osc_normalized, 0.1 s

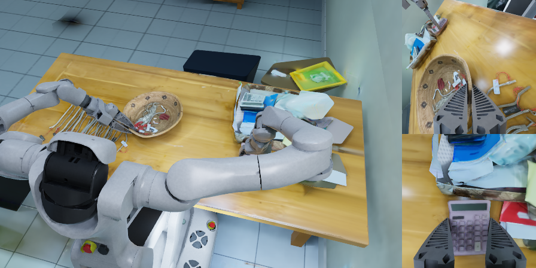R 473 -375 36, 25 3 -97, 11 -99 0, 109. L 470 186 51, 17 -61 -77, -71 47 -52, 8. Camera -274 -334 1150, 58 15 -80, 25 -97 -1

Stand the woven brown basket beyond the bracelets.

[-0.004, 0.001, 0.047, 0.000, 0.000, 0.000, -0.70, -0.003, 0.001, 0.053, 0.000, 0.000, 0.000, 0.98]
